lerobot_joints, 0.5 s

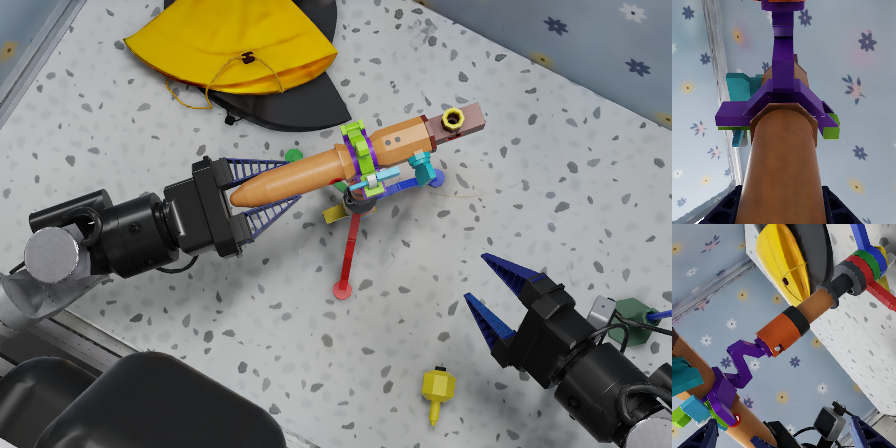R joints -11 -61 0 -99 -122 63 -39, 387 -193 272, 37 83 -42, -62 -12 -78, 68. L joints 12 30 -15 -127 112 17 -2, 373 65 306, 74 -67 6, 67 74 1, 40. Camera 191 -101 1317, 16 9 -98, 48 -87 0
{"right_j1.pos": -11.2, "right_j2.pos": -61.0, "right_j3.pos": 0.4, "right_j4.pos": -99.1, "right_j5.pos": -122.4, "right_j6.pos": 63.1, "right_j7.pos": -39.4, "right_grip.pos": 66, "left_j1.pos": 12.4, "left_j2.pos": 29.9, "left_j3.pos": -14.6, "left_j4.pos": -127.5, "left_j5.pos": 111.5, "left_j6.pos": 17.5, "left_j7.pos": -1.8, "left_grip.pos": 39}

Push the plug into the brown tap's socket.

{"right_j1.pos": -14.5, "right_j2.pos": -65.9, "right_j3.pos": 6.4, "right_j4.pos": -93.6, "right_j5.pos": -115.6, "right_j6.pos": 64.7, "right_j7.pos": -34.0, "right_grip.pos": 66, "left_j1.pos": 12.4, "left_j2.pos": 29.9, "left_j3.pos": -14.6, "left_j4.pos": -127.5, "left_j5.pos": 111.5, "left_j6.pos": 17.5, "left_j7.pos": -1.8, "left_grip.pos": 0}
